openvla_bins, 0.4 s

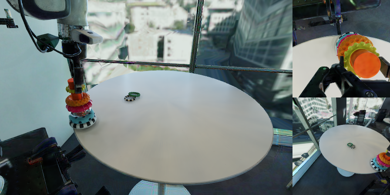R -259 -37 594, -16 88 44, -48 -46 74, 66. Camera 415, 0 -88 -48

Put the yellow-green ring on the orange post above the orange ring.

128 134 131 128 128 128 75
